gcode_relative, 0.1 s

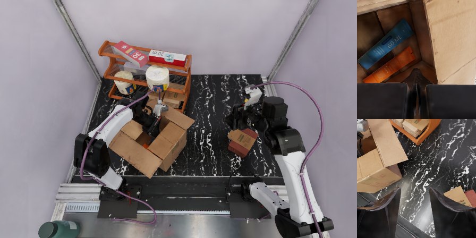R 239 -187 331, 72 53 -45, 50 -84 -20, 44. L 238 120 147, -9 -65 -76, -64 -54 54, 0. Camera -159 2 975, 51 3 -86, 1 -100 -2

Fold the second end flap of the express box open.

T1 G91 G1 X3.0 Y-5.2 Z1.2 A-0.9 B-0.7 C0.0 S43.7
T2 G91 G1 X0.1 Y0.3 Z-0.1
